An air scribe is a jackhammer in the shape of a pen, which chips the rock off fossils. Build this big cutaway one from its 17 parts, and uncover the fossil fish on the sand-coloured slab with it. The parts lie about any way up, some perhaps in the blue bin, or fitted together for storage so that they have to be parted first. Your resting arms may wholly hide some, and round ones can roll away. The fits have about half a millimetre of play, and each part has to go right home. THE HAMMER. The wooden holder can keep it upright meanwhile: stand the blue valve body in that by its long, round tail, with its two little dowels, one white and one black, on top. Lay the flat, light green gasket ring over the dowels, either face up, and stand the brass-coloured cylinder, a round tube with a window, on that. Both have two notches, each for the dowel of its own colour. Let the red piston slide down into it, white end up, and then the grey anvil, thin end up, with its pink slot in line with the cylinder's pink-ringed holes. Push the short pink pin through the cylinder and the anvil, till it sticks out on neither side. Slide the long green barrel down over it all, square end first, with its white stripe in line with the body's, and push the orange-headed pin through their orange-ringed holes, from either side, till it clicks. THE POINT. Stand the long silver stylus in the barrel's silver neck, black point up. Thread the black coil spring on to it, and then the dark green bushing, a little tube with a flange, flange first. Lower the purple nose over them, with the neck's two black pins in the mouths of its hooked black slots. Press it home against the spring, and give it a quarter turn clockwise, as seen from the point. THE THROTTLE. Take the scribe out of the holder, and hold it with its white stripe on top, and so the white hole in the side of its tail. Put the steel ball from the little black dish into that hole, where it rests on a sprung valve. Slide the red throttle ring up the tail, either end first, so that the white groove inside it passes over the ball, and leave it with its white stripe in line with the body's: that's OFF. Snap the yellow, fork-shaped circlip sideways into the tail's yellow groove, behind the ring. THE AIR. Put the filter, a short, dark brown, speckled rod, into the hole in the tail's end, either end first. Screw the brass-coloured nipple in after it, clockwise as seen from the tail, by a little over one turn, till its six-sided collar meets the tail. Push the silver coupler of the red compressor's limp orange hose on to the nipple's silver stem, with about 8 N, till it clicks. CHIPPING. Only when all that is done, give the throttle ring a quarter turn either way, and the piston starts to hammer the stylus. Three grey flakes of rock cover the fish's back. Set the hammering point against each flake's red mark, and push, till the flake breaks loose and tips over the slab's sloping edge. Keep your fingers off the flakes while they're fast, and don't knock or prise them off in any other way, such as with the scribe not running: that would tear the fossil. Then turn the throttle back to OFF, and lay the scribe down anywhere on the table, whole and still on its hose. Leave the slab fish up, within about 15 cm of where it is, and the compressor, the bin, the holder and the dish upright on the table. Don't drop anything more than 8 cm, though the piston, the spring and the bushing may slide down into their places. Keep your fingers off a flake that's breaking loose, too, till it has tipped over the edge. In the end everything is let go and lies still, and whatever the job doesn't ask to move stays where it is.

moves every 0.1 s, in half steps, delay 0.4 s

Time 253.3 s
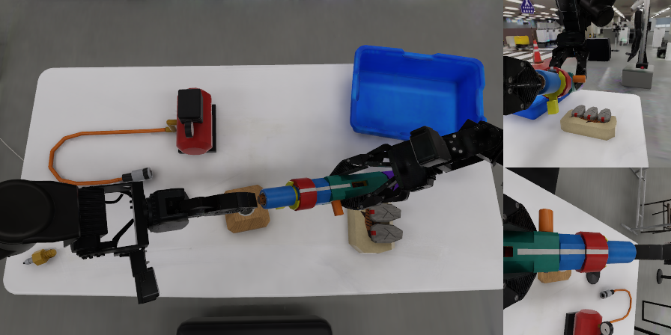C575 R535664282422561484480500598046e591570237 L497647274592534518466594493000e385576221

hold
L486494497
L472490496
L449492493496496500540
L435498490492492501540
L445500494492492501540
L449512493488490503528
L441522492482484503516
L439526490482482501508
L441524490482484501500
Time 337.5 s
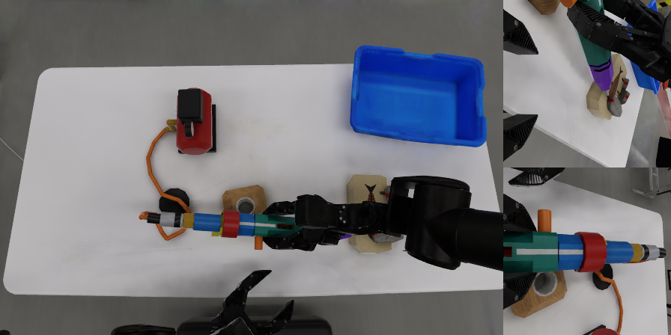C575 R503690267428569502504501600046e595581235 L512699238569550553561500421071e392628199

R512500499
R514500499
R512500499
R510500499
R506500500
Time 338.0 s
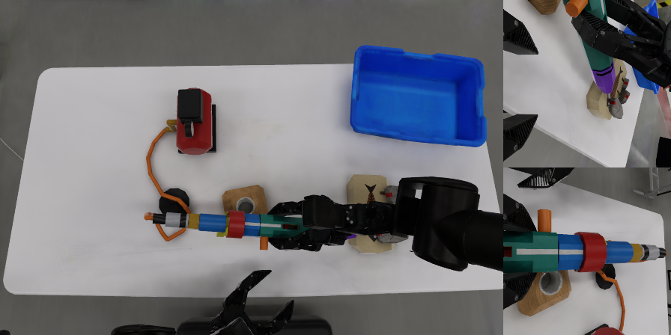C575 R506690267428569502504501600046e597581234 L512699238569550553561500421071e392629199

R502500500
hold
hold
hold
hold
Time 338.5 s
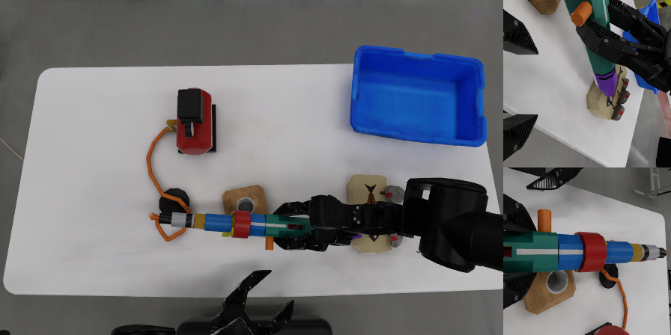C575 R508690267428569502504501600046e598581233 L512699238569550553561500421071e392629199

hold
hold
hold
hold
hold
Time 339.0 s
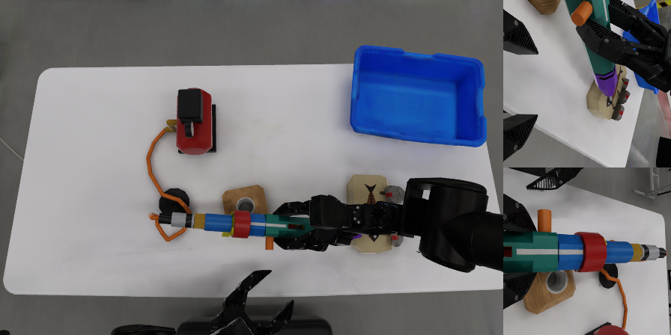C575 R508690267428569502504501600046e598581233 L512699238569550553561500421071e392629199

hold
hold
hold
hold
hold
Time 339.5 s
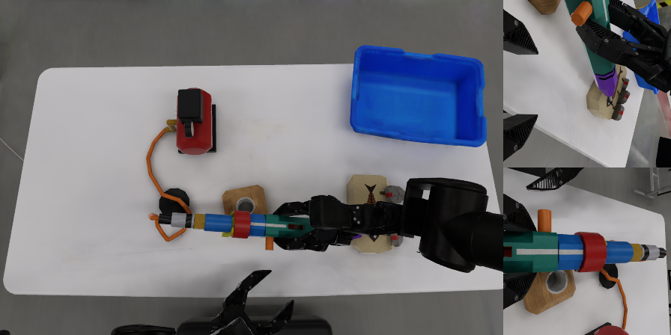C575 R508690267428569502504501600046e598581233 L512699238569550553561500421071e392629199

hold
hold
hold
hold
hold
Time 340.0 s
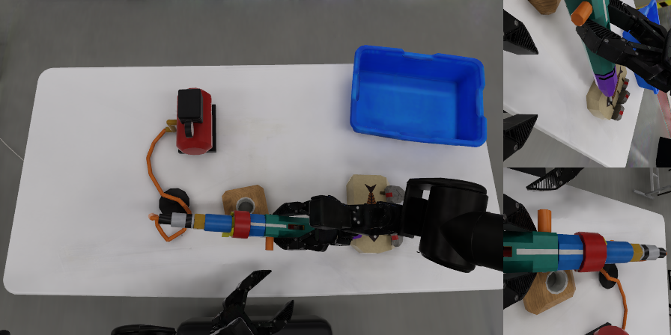C575 R508690267428569502504501600046e598581233 L512699238569550553561500421071e392629199

hold
hold
hold
hold
hold
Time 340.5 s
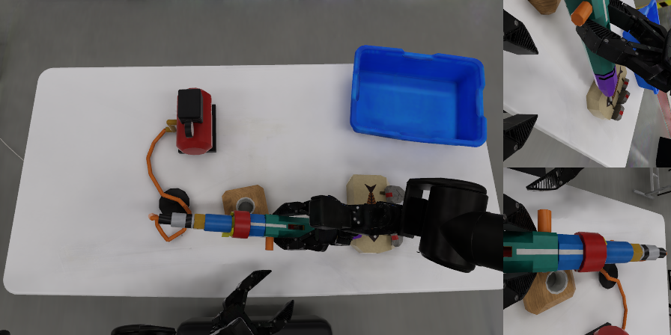C575 R508690267428569502504501600046e598581233 L512699238569550553561500421071e392629199

hold
hold
hold
hold
hold
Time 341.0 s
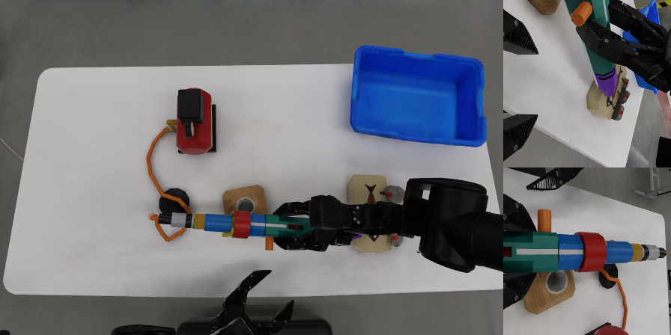C575 R508690267428569502504501600046e598581233 L512699238569550553561500421071e392629199

hold
hold
hold
hold
hold
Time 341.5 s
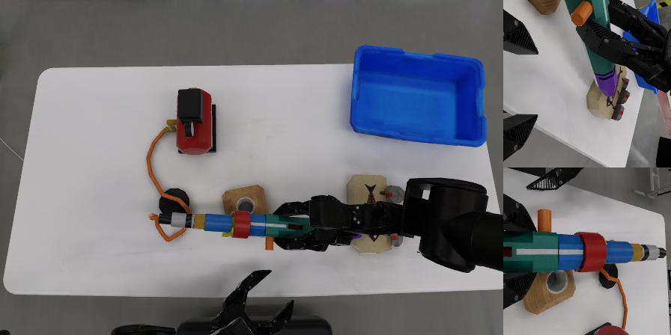C575 R508690267428569502504501600046e598579233 L512699238569550553561500421071e390626199

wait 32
R490486501 L490484503498502502500
R480472501 L480468505496506504500
R482430505 L463432518495512510507
R490398507 L449408523491516515507
R495428508 L450392533491516513505
R496474504 L452398533491516515500
L450392539489520519500
L447386544487522521500
L448384558488524525500
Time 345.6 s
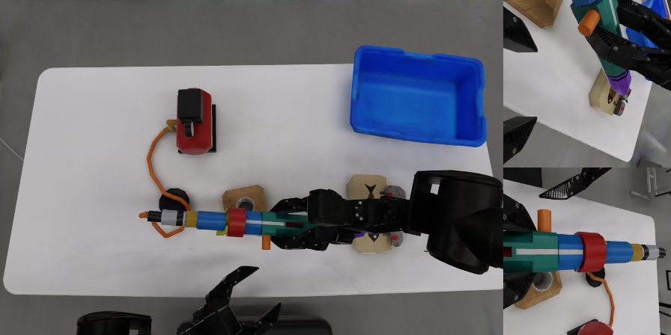C575 R506677267428569502504501600046e600573231 L504686239568561541553497415076e383614202

L450390559484526529500
L461402571480526529500
L465418574476526530500
L477450570476522524500
L486476565477516522500e575440567
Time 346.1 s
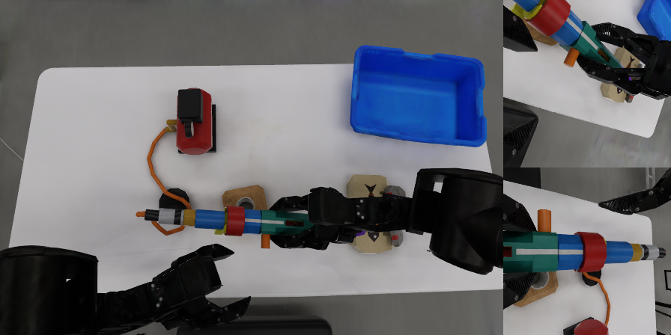C575 R506676267428569502504501600046e601571231 L489659246558581510533488406077e381590213

L491506551475514518500e572450555
L493518553479514515500
L498542554475514514500
L504558558473516510500
L499556546478510507500
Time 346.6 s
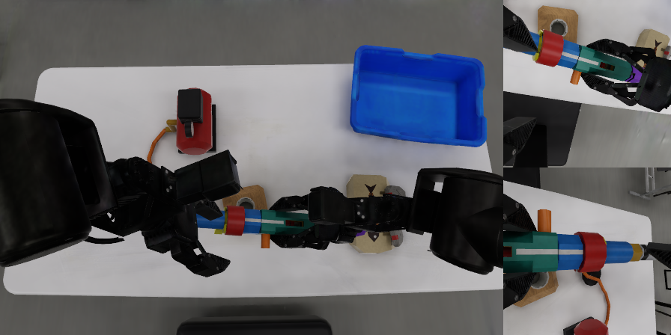C575 R506676267428569502504501600046e601571231 L484649259541589481518472406077e397577232

L498546532484506507500
L499524518492502503500
L498510506
L496502502
hold
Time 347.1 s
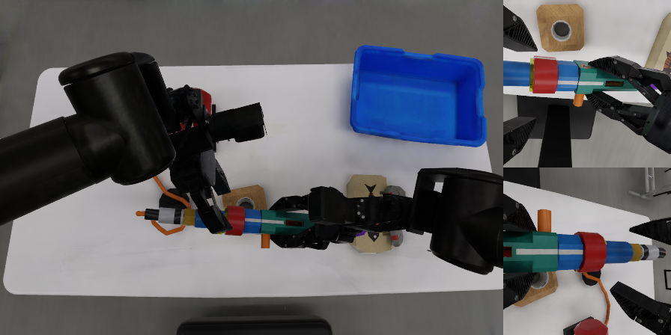C575 R506676267428569502504501600046e601571231 L485659271530585457509453412077e416575243

hold
hold
hold
hold
hold
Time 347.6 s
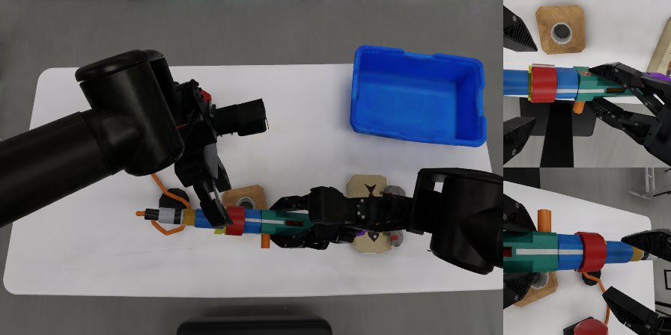C575 R506676267428569502504501600046e601571231 L485661272529585455509451413077e419577244

hold
hold
hold
L504510494502502500500
L507520489
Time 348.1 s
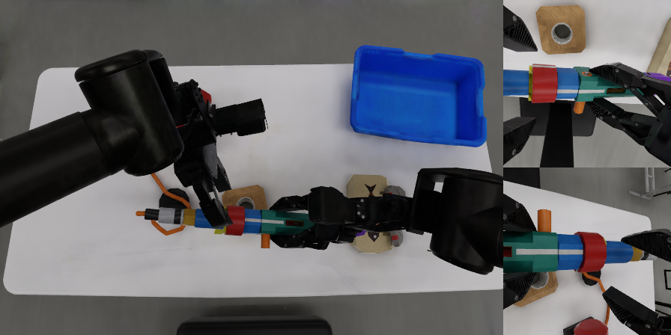C575 R506676267428569502504501600046e601571231 L485661272529585455509451413077e419577244

L511528483504502498500
L511528485
L509524483502502498500
L509518489
L509512489
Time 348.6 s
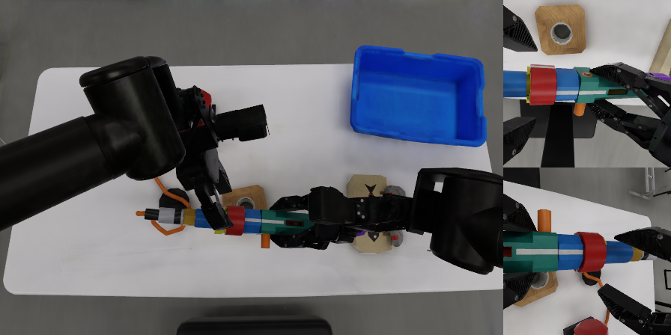C575 R506676267428569502504501600046e601571231 L485664271528586457508453412077e419578244

L507512491502500498500
L507512491
L505510492
L506506494
L506506496
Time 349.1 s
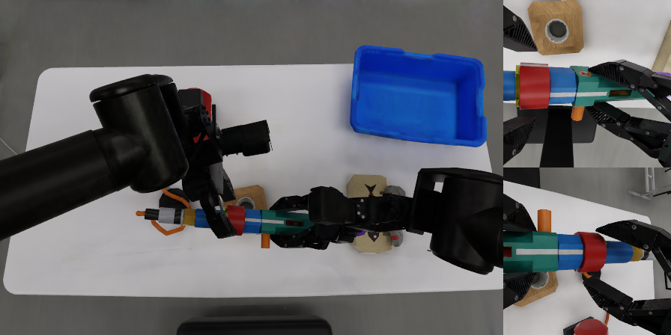C575 R506676267428569502504501600046e601571231 L487669268529586458507455411077e418581243

L508506495
L506504496500500500468
L504500498500500500468
L504498498500500498475
L504498500502500498490
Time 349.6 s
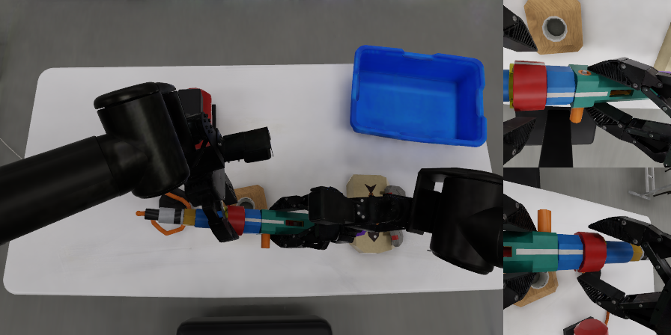C575 R506676267428569502504501600046e601571231 L487672267529586459507455411077e417583243

L504498500500500500490
L502498500500500500490
hold
hold
hold
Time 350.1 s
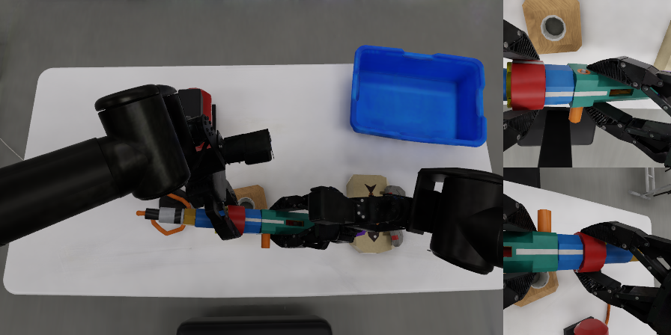C575 R506676267428569502504501600046e601571231 L488672267530586459507455411056e417583243

hold
hold
L502500502510504499490
L502500502518506499490
L500500502524506498490
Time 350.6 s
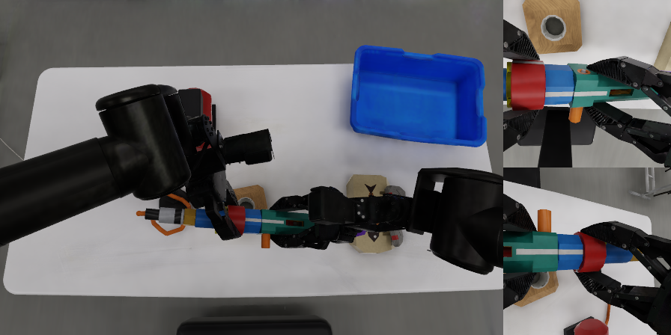C575 R506676267428569502504501600046e601571231 L488672267529586459507455411056e417583243

L500500504528506498490
L500498504534508498490
L500498504536510498490
L500498504538510499490
L500498504542510499490
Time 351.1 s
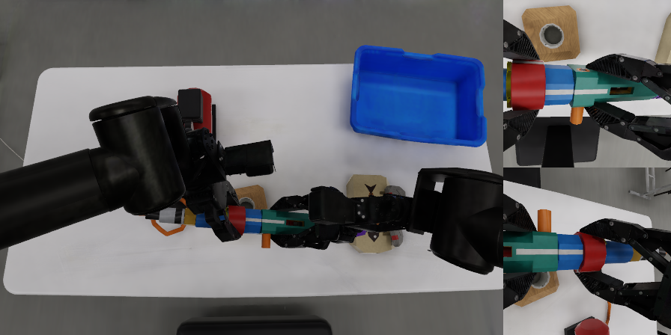C575 R506676267428570502504501600046e601571231 L488673267529592473503471404056e412582241

L502498506544512497490
L502498504544512497490
L502498504546512497490
L502498504546512497490
L504498504546512499490
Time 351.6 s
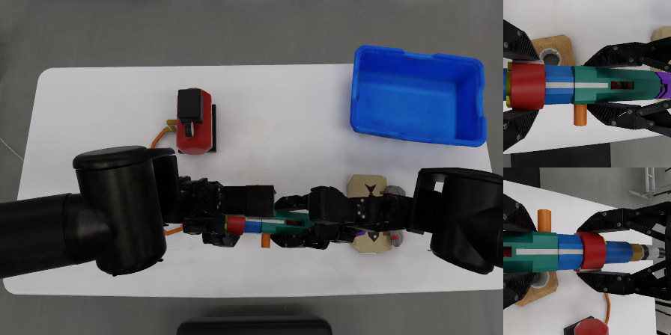C575 R506676267428569502504501600046e601571231 L488673269529596501495503400056e404582237

L504498504546512499490
L504498502544512497490
L504498502542512497490
L504498502538510497490
L502498500538510497490
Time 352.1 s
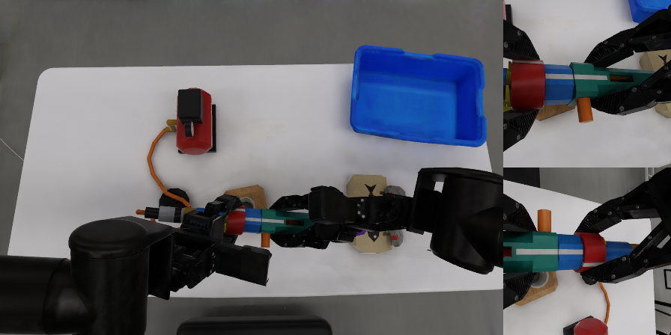C575 R506676268428569502504501600046e601571231 L488672271532587537486543411056e397586232

L502498500534508498490
L502498500530508498490
L504500502526508500490e510512505
L504500500524506500490e513510507
L502498500514504499490
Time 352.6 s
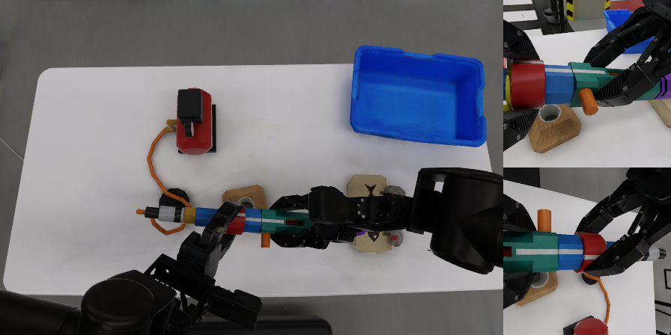C575 R506676268428569502504501600046e601571231 L488671272538568563480573434056e395592230

L502500500
hold
hold
L502498502502500500517
L502498502502500500517
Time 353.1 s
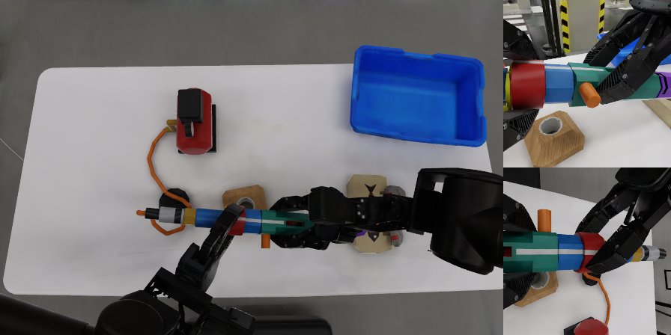C575 R506676267428569502504501600046e601571231 L488671272542555572478583449056e397595230

L500500502502500500514
R504502504 L496502500500500502505
R504502504 L496504498
R502502504
hold
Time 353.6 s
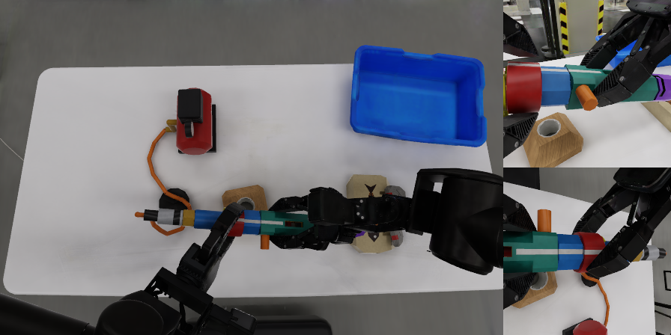C575 R505676267428569502503501600046e601571231 L489670272542554573479584450068e397595230

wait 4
L498496494
L493490488
R493508490 L482476471
R487516481500502496490 L471462458
R489512479 L484474471
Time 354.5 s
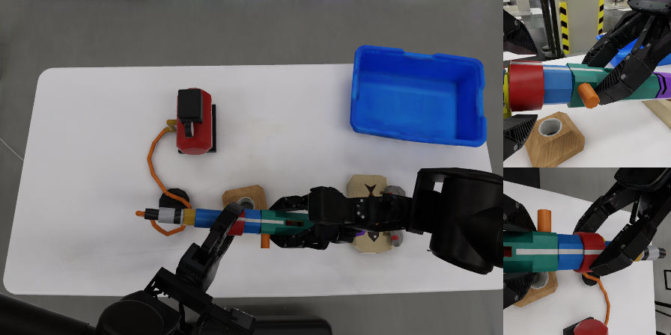C575 R506676267428569502504501600046e601571231 L488671272542555573478584450071e396595230

R478518469498498494490 L485478485490502497500
R467532460499500492490 L477472489484502495500e460422475
R462534446497498492490 L474466496488500495500
R464536446497498490490 L466472498486500493500
R463538450499498490490 L456478495481502489500
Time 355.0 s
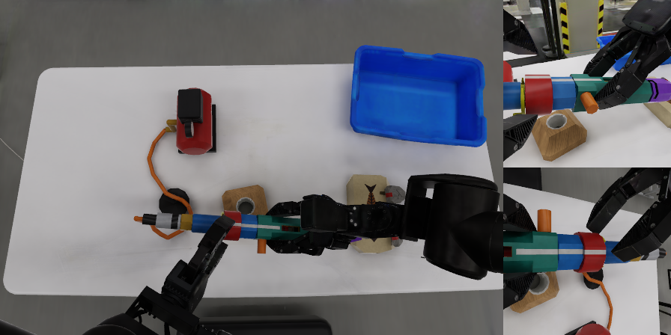C575 R504678265430571503505500600046e599572232 L484666264542556571478582448071e391592226

R465532452497498492490 L454480501487500491500
R467534452497498490490 L453488493498498494500
R465538452499500490490 L455496481502498494500
R467532452497498492490 L462502476
R476540464498498494490 L466504476504496498500
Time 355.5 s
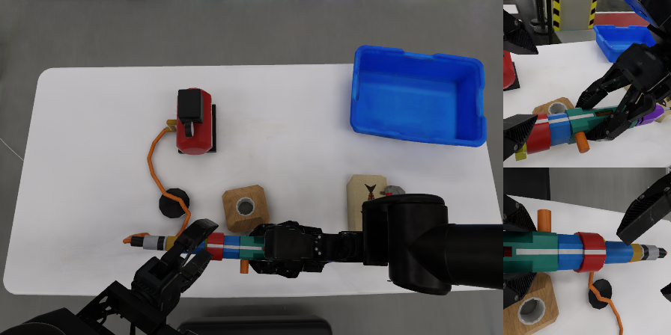C575 R495687254436577503505500600046e591574238 L477660261548564560482574435071e378576212

R478548477500500494490 L468502472510498497500
R489544493 L471512460512496499500e492490464
R497530508 L473512458518496503500e500480498
R501516514 L484516465508500503500
R501512516 L496516472504500506500
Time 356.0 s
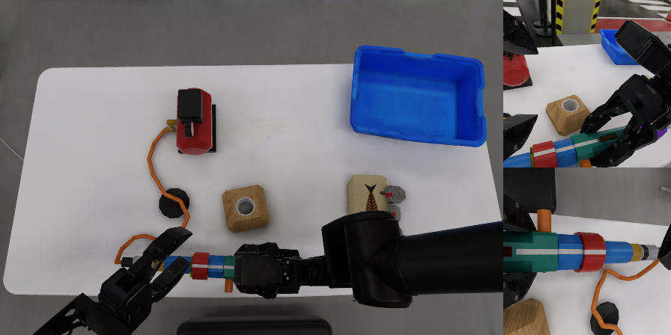C575 R487697245442581503505499600046e581579243 L467659256550561562485576437071e369577191

R499514520 L503512478513498509500
R499510516 L506512476506498506500e496564464
R503512510 L509514481500498506500e505540514
R503514508 L513508491502498506500
R503514508 L521504489
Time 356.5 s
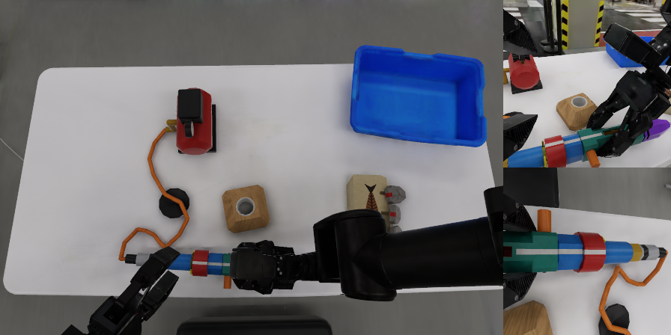C575 R487703248443582503505500600046e578584244 L463661250546554570483583447071e369578188

R502512504 L513506491498502502500
R504514500 L506502498
R502512504 L508500497502500502500
R502514502 L504500498
R500514498 L506502496e499510492
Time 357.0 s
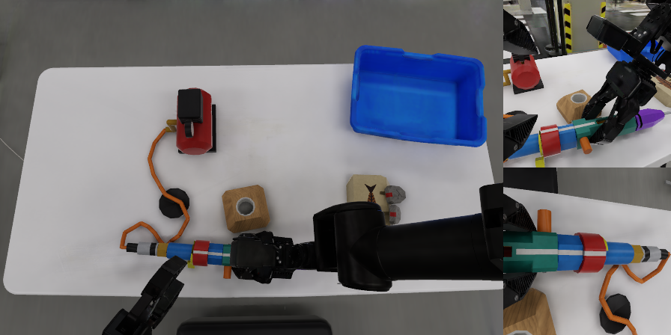C575 R487705252443582503506500600046e577586244 L465663247543554572479584449071e370588193

R500512496 Le495508484
R502508496
R502506496
R502504496
R502504496
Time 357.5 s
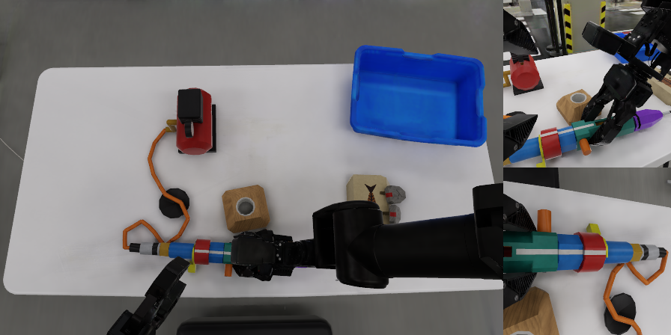C575 R487708253443582503506500600046e576588244 L466663247542554573478584450071e372590196

R502504496
R502504496
R502502496
R502502498
R504502498
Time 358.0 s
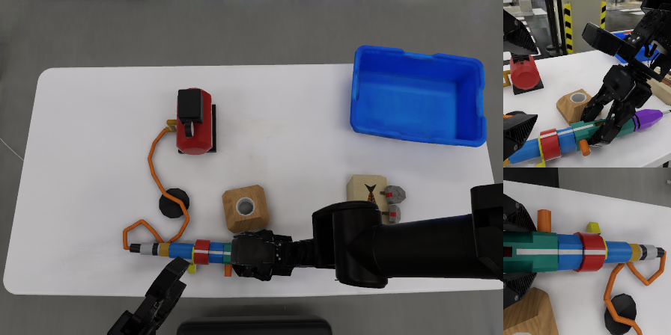C575 R487708253443582503505500600046e576588244 L466663247542554573478584450071e371591196

R502502498
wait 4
R502502498500500500514
R502502498500500500514
R502500500500500500512
R500500500500500500505
hold
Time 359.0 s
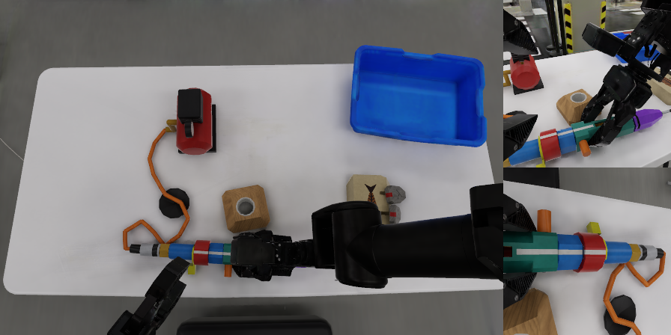C575 R487708253443582503505500600047e576588244 L466663247542554573478584450071e371591195

hold
hold
hold
hold
hold
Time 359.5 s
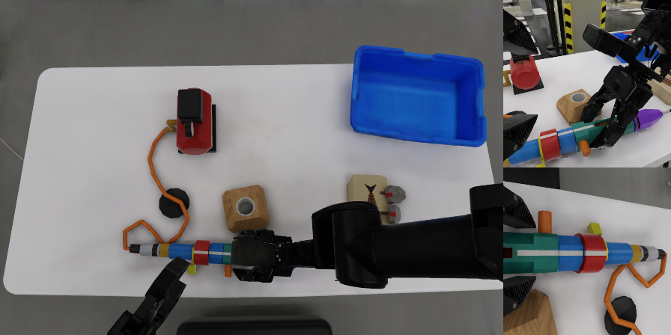C575 R487709253443582503505500600059e576588244 L466663247542554573478584450071e371591195

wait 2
R504496502500500500507
R506490502500500500507
R510478501500500500507
R514470501
R524452502
R530436502
R530432502
R530436500
R524452500
